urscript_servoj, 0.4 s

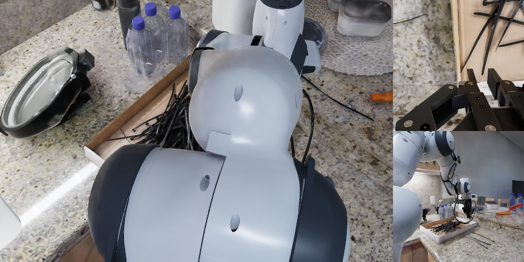R joints 18 30 -5 -97 -2 134 28, 685 159 101, 12 -3 -99, 21 98 0, 22. Camera 98 12 861, 49 28 -82, 50 -86 0
servoj([0.3130, 0.5288, -0.0788, -1.6908, -0.0294, 2.3322, 0.4955])
rq_move(193)

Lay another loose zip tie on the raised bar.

servoj([0.3305, 0.6871, -0.0891, -1.5292, -0.0082, 2.3003, 0.6283])
rq_move(194)
